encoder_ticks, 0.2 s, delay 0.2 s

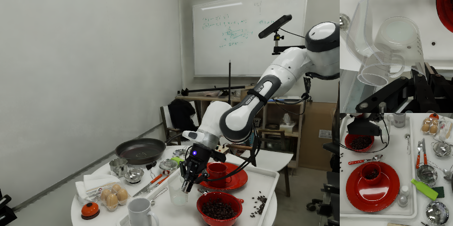R joints -50 61 51 -115 -26 164 -73, 637 120 135, 20 55 -81, -97 22 -9, 7. Camera 312 746 607, 50 -83 -26, -86 -50 -5
1484,2746,2627,745,1751,3910,1223,7

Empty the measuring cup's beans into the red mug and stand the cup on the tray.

1509,2826,2607,798,1749,3930,1192,0
